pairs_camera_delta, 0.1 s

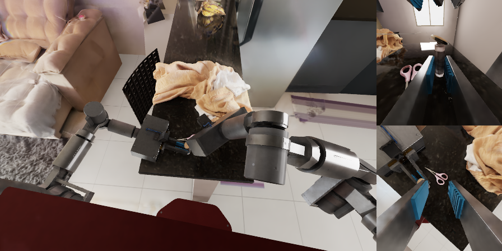R 39 32 553, -28 13 95, 81 -51 30, 31. L -11 80 620, 95 31 5, -25 83 -50, 15. Base. Head 10 59. Camera 600, 0 -52 -85

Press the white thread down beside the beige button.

R: position x=+42 y=-11 z=-1 rotation rx=+0.2 ry=+0.2 rz=+0.0 grip=-1 | L: position x=+0 y=+0 z=+0 rotation rx=+0.0 ry=+0.0 rz=+0.1 grip=-6 | base forward=+0 left=+0 turn_left=+0.0
